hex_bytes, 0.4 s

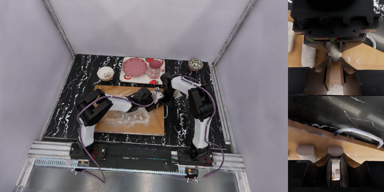R 122 903 467, -13 99 -7, 39 -2 -92, 19. L 95 895 455, 76 58 30, 37 0 -93, 18. Camera 934, 2 86 51, 100 -2 0

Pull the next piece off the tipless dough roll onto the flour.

85F80D7677FE7C37E5FFF7A083A52D7E17F280EFFF
